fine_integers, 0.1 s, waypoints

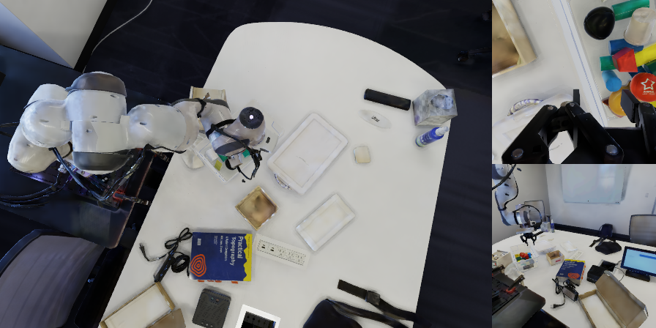R 553 213 161, 4 -4 -100, -65 76 -5, 52. Camera 630 -79 1423, -6 18 -98, 95 33 0
55280,21296,16134,-10768,29268,-761,5181

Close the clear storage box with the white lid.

59250,20649,15536,-6132,30898,-1041,5215
